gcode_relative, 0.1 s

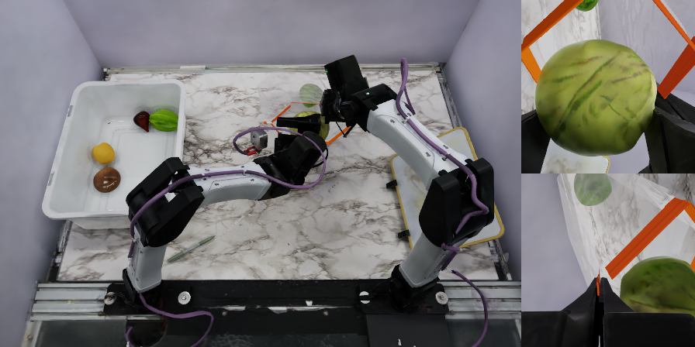R 431 -135 217, 65 -5 -76, -76 7 -65, 2. L 378 -97 177, 93 -13 -34, 34 -4 94, 82. Camera -195 16 970, 50 2 -87, 0 -100 -2

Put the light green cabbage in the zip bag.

T1 G91 G1 X0.0 Y0.0 Z0.0 A0.0 B0.0 C0.0 S0.0
T2 G91 G1 X0.6 Y0.2 Z0.3 A0.0 B0.0 C0.0 S68.9
